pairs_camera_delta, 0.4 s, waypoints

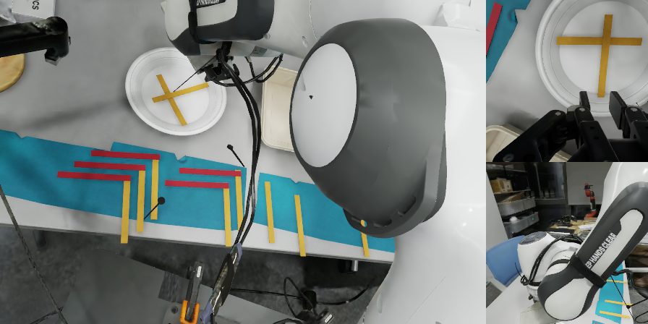R -73 -186 876, -30 35 89, -47 -87 18, 27. Camera 865, 31 -36 -88

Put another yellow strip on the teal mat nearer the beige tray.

position x=-6 y=-1 z=+8 rotation rx=-1.5 ry=-0.7 rz=+0.5 grip=-1
